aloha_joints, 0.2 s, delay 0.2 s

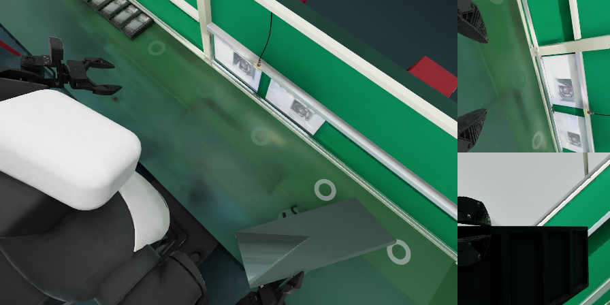R joints 22 -28 -29 -46 -92 81 97, 209 -502 203, 86 -5 51, 41 66 -63, 12. L joints 32 7 59 -141 1 44 -77, 275 433 259, 76 -33 -56, -40 -92 0, 92. Camera 187 -214 968, 20 19 -96, 68 -74 0
[0.552, 0.119, 1.038, -2.457, 0.010, 0.775, -1.352, 1.00, 0.391, -0.487, -0.498, -0.801, -1.605, 1.415, 1.690, 0.13]

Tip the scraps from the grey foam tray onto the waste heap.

[0.552, 0.119, 1.038, -2.457, 0.010, 0.775, -1.352, 1.00, 0.386, -0.595, -0.456, -1.137, -1.392, 1.317, 1.643, 0.00]
